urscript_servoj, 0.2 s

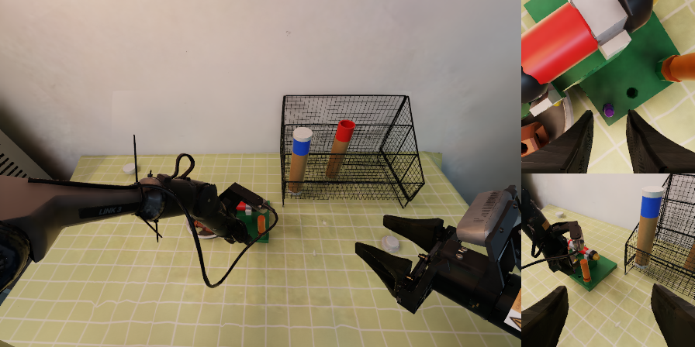R joints 36 28 -17 -5 12 6, 181 -148 239, 72 59 -36, 62 -78 -4, 69. L joints -33 102 -52 -13 27 15, 295 101 42, 20 -19 -96, -60 -80 3, 25. Camera 20 22 548, 69 2 -73, 1 -100 -2
servoj([0.6316, 0.4901, -0.2968, -0.0870, 0.2110, 0.1011]) # right
rq_move(79) # right
servoj([-0.5767, 1.7827, -0.9075, -0.2264, 0.4689, 0.2652]) # left
rq_move(190) # left

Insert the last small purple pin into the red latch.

rq_move(77) # right
servoj([-0.5797, 1.8190, -0.9117, -0.2516, 0.4170, 0.3018]) # left
rq_move(217) # left
